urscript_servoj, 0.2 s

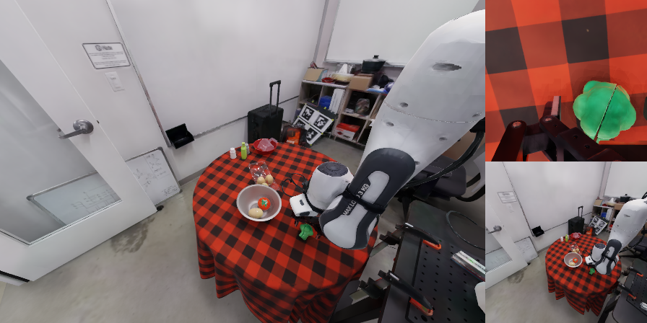R joints 12 41 -2 -139 12 180 -98, 434 60 19, 0 0 -100, -99 -11 0, 79. Camera 364 440 643, 59 -51 -63, -68 -73 -5
servoj([0.2046, 0.7222, -0.0292, -2.4246, 0.2085, 3.1408, -1.7111])
rq_move(26)

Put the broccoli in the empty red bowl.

servoj([0.2080, 0.7224, -0.0297, -2.4245, 0.2099, 3.1403, -1.6955])
